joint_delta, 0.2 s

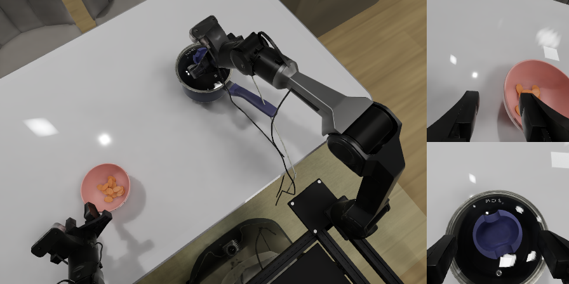R joints 8 115 -99 0 33 6, 535 -199 145, 61 10 -79, 15 -99 -1, 86. L joints -3 94 -34 11 -14 -26, 368 278 86, 80 -2 -60, 9 -98 16, 39. Camera 171 22 772, 25 -16 -96, -55 -83 0

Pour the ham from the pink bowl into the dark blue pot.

R499476482500518493499 L498484482505502489499
